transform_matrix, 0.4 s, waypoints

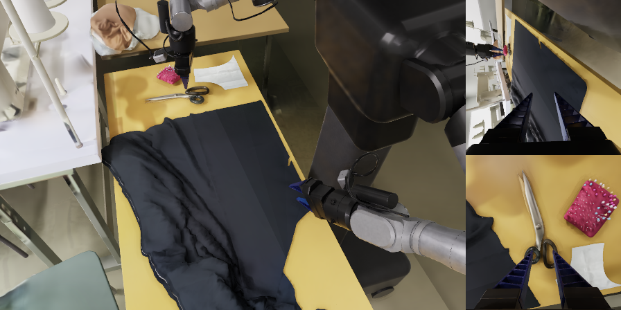R 351 -507 60, 11 -2 -99, -30 -95 -1, 42. L 140 60 59, 25 -78 -58, -37 47 -80, 47. Camera 463 556 904, -17 -62 -77, -96 27 0
right matrix: 0.948 -0.298 0.110 0.351 -0.298 -0.954 -0.022 -0.507 0.111 -0.012 -0.994 0.060; gripper: 0.042
left matrix: -0.893 -0.373 0.254 0.140 -0.417 0.470 -0.778 0.060 0.170 -0.800 -0.575 0.059; gripper: 0.047

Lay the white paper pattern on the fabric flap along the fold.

right matrix: 0.969 -0.115 0.219 0.242 -0.115 -0.993 -0.011 -0.512 0.219 -0.015 -0.976 0.064; gripper: 0.037
left matrix: -0.893 -0.373 0.254 0.140 -0.417 0.470 -0.778 0.061 0.170 -0.800 -0.575 0.059
